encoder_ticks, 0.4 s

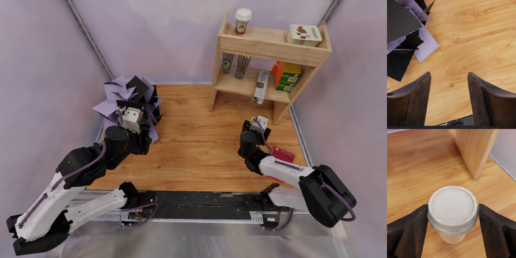R joints 33 72 21 36 63 8, 317 -281 141, 85 -51 -11, -50 -86 11, 64. L joints -46 43 68 -60 -26 -18, 180 212 294, 83 -23 -52, -26 -97 1, 47. Camera -114 13 855, 51 2 -86, 2 -100 -1
2424,2864,2286,2457,2760,2137,64,1519,2535,2822,1368,1748,1848,47

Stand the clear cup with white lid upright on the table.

2440,2985,2216,2683,2813,2163,53,1519,2535,2822,1368,1748,1848,47
